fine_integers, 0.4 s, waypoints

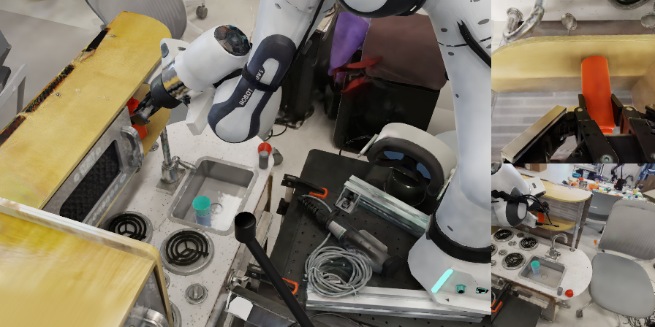R 713 -64 305, 69 2 -73, -3 100 -1, 32. Camera 174 659 1043, 25 -65 -72, -93 -36 0
71318,-6369,30474,-396,23841,87,3179

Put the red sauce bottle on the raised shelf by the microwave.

71323,-6376,30473,-385,23745,110,5367
